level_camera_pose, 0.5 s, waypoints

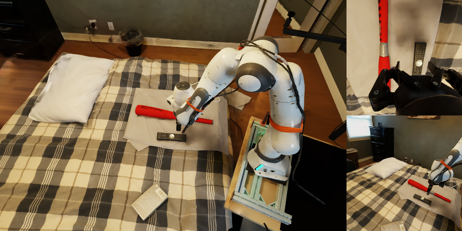R 33 1076 702, -3 100 0, -6 0 -100, 87. Camera 1187, 0 81 58, 100 0 0
R508769425497600500494500400087

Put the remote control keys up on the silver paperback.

R498775416499600499495499400087
